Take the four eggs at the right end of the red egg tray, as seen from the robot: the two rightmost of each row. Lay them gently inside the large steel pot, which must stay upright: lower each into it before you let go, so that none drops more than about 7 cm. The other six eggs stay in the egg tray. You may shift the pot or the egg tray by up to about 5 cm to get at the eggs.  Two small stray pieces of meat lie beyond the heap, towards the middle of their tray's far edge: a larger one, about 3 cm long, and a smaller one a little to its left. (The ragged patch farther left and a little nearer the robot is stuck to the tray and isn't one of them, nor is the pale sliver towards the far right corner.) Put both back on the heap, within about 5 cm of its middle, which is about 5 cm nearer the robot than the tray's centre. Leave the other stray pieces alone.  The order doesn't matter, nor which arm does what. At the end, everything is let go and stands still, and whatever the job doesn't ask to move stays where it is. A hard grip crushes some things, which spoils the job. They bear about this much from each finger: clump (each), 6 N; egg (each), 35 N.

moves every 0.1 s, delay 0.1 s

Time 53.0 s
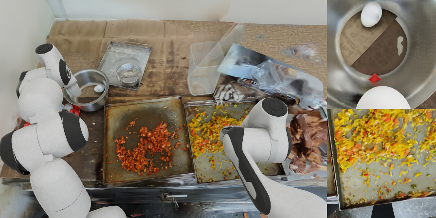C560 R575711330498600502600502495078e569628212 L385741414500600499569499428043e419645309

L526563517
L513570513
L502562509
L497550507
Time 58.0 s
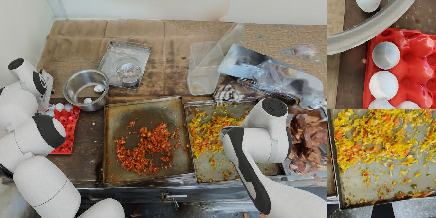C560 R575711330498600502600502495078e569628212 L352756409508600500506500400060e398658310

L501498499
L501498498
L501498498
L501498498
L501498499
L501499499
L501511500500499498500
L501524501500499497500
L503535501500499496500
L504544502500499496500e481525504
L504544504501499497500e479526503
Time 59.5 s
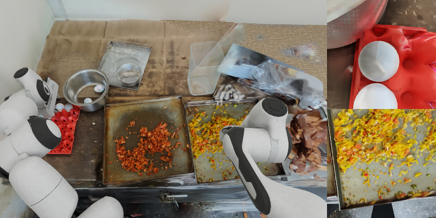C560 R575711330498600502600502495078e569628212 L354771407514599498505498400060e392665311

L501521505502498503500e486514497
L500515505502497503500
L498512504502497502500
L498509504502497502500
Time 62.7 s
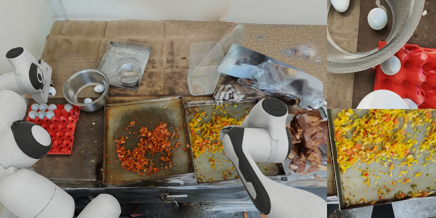C560 R575711330498600502600502495078e569628212 L363738414502600503508503400044e395652302

L548502519496500503500
L524502508496500502500
L503502499497499501500
L492502495
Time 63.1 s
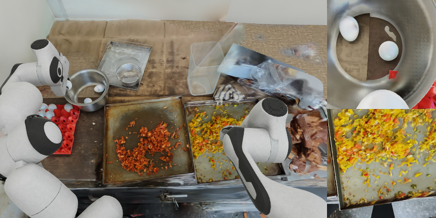C560 R575711330498600502600502495078e569628212 L377738420500600502507502400044e400652306

L491502495
L495501496
L497500498
hold
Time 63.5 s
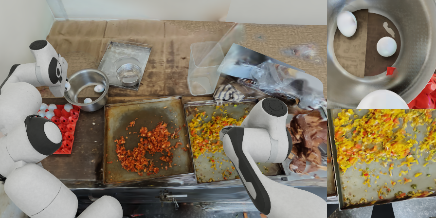C560 R575711330498600502600502495078e569628212 L375739419499600501508501400044e399652306

hold
hold
L501502501
L502502502
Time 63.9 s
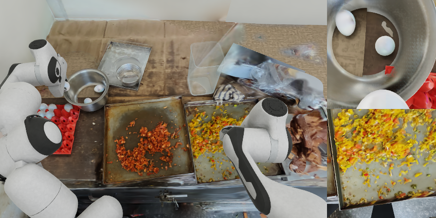C560 R575711330498600502600502495078e569628212 L374739418499600500508500400044e399652306

L502502502
L501501502
L501500502
hold
hold
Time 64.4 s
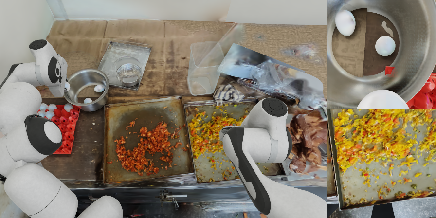C560 R575711330498600502600502495078e569628212 L374739419499600500508500400044e399652306

hold
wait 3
L515500503
L529500506
L549500511
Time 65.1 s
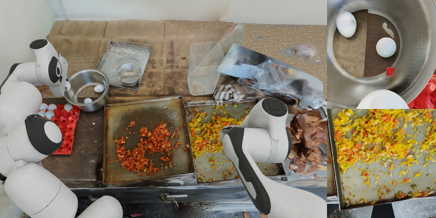C560 R575711330498600502600502495078e569628212 L376739419499600500507500400044e400652307

L562501513
L569510513
L569518511
L555538508
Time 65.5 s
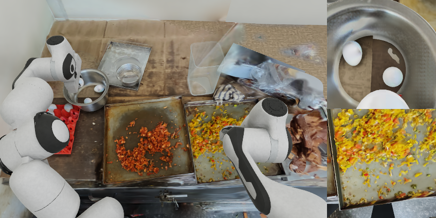C560 R575711330498600502600502495078e569628212 L394739424500600500506500400044e404653310

L541554506
L521563503
L507566501
L498556500502498500500
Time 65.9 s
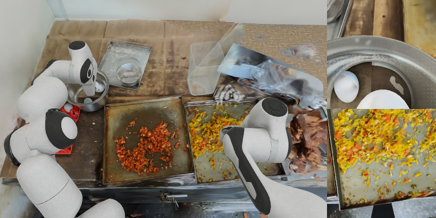C560 R575711330498600502600502495078e569628212 L408753426499600497506497400044e408657315

L496544500503498500500
L497525501503498500500
L498510502503498501500
L499501503503498501500
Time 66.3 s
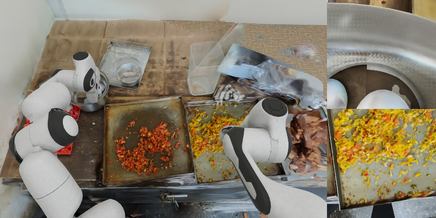C560 R575711330498600502600502495078e569628212 L408767425501600497506497400044e406664319

L499497503503498501500
L499498503503498501500
L499499502503498501500
L499499501502498501500
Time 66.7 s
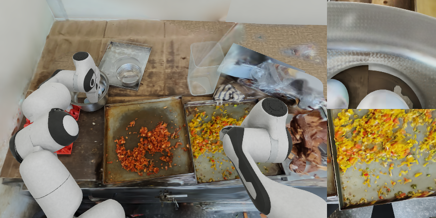C560 R575711330498600502600502495078e569628212 L408767426501600498506498400044e406664319

hold
L500499498
L500499497
L500499497
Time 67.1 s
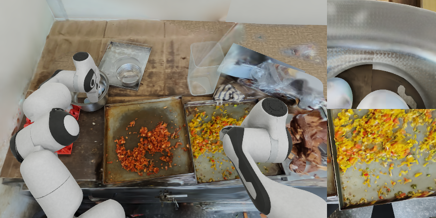C560 R575711330498600502600502495078e569628212 L407767427500600500508500400044e406664319

L500498496
L500498496
L500498497
L500499498
hold
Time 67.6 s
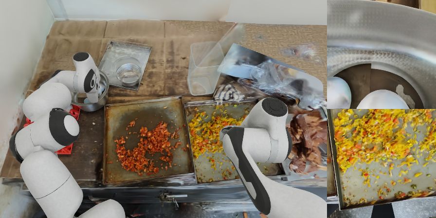C560 R575711330498600502600502495078e569628212 L407767426500600499508499400044e406664319

hold
hold
hold
L500500500500500500512
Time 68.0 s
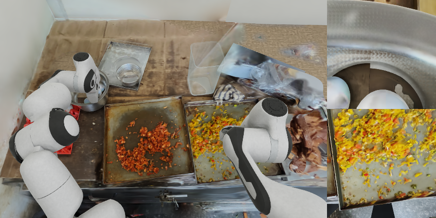C560 R575711330498600502600502495078e569628212 L407766426499600499508499400044e406663319

L500500500500500500512
L500500500500500500509
hold
hold
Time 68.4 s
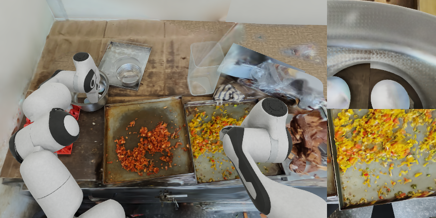C560 R575711330498600502600502495078e569628212 L407766426499600499508499400055e406663319

hold
L498484499
L495467498
L479452488502492495500
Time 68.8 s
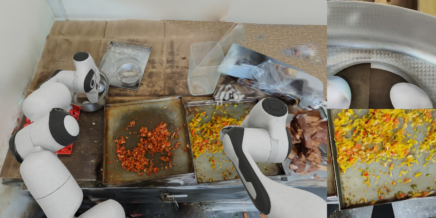C560 R575711330498600502600502495078e569628212 L407765426499600500508500400055e406662318

L465443477503485491500
L449455465503478486500
L439470457504474484500
L439488456505472482500
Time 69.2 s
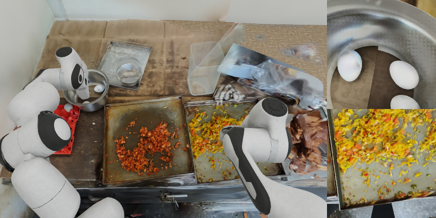C560 R575711330498600502600502495078e569628212 L395751423506600505523504403055e403655310

L443500459507472482500
L445509461508472481500
L446512463508472482500
L449517467508476484500
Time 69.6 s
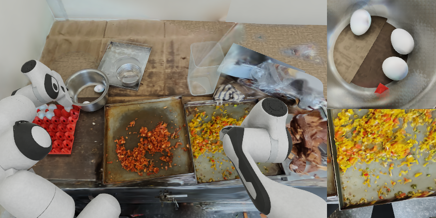C560 R575711330498600502600502495078e569628212 L371751408520597516556502417055e392650298

L452520471507480486500
L472515484506488490500
L489510497505495493500
L503504507504500495500
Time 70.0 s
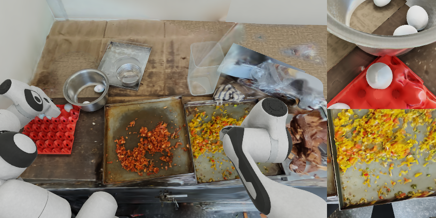C560 R575711330498600502600502495078e569628212 L358756399524594523570499429055e386650292

L508501511504502496500
L507500511504502497500
L505501509503502497500e499504504
L502502507503502498500
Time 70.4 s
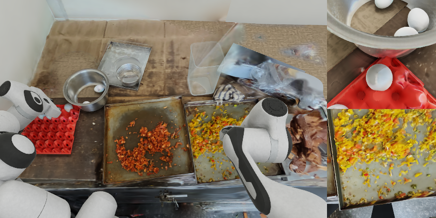C560 R575711330498600502600502495078e569628212 L359756400526593525571499429055e386651292

L500502505
L498502504
L498501503
L498500503
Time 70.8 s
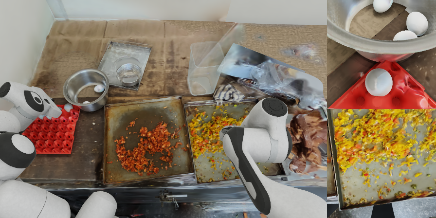C560 R575711330498600502600502495078e569628212 L359757400528592527570499428055e385652292

L499499502
hold
hold
hold
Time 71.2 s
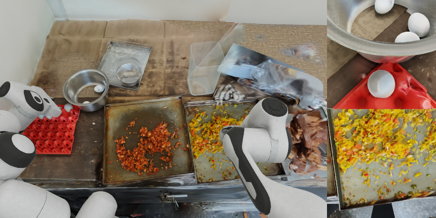C560 R575711330498600502600502495078e569628212 L359757401528592527570500428055e385652292

hold
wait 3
L502511505501500498500
L503523510502500496500
L506533514503500496500
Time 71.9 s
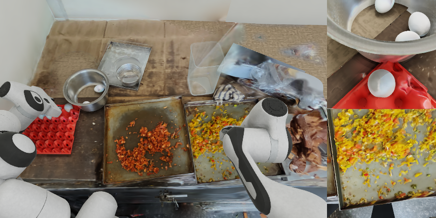C560 R575711330498600502600502495078e569628212 L359757401528592527570500428055e385653293

L508539516503500496500
L509539516503500498500
L509535515
L507528512
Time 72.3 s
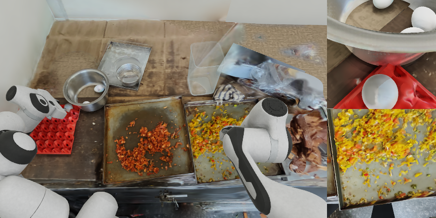C560 R575711330498600502600502495078e569628212 L362768404532591528569498428055e382659297

L506522509
L504516507
L503513505
L500508504
